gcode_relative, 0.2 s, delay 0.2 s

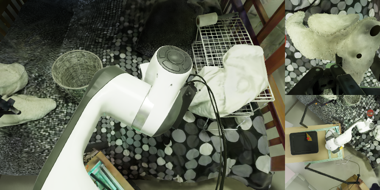R 360 183 444, -1 16 -99, -97 -23 -3, 44. Camera 183 31 1011, 32 32 -89, 71 -71 0

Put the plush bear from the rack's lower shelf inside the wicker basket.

G91 G1 X-3.9 Y24.8 Z4.9 A-1.1 B-0.1 C1.5 S5.7
